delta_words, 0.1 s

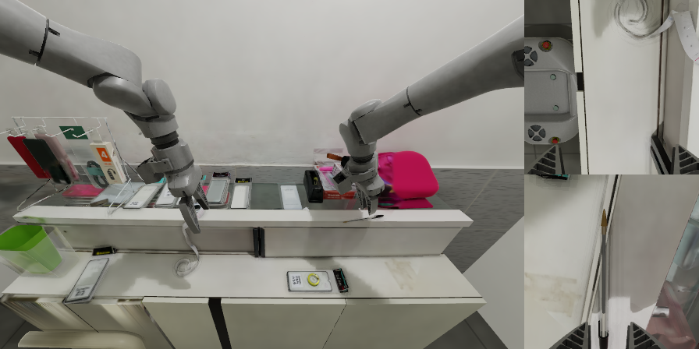R 384 477 508, 40 91 8, -20 0 98, 28. L -178 418 403, 16 99 0, 1 0 100, 84. Base. Camera 541, 0 55 84, 100 -1 0

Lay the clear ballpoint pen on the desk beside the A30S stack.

R left 2 down 36 near 6 tipnear 1 cw 1 open 1 L right 0 tipaway 0 open 2 B500500500
